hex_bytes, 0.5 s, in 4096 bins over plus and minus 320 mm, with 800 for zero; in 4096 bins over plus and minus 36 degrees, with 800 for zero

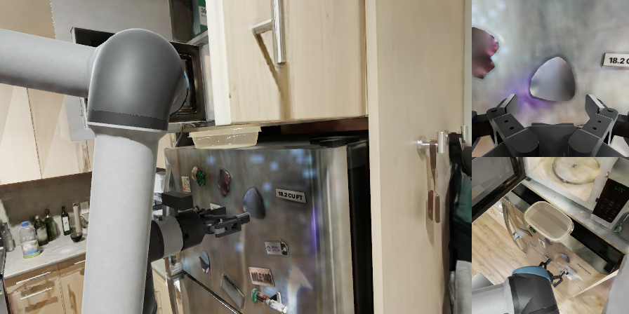R -18 195 615, 78 1 63, 63 -3 -78, 85. Camera -29, -1 10 100, 100 8 0

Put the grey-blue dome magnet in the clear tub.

80E80A9048167FC840010
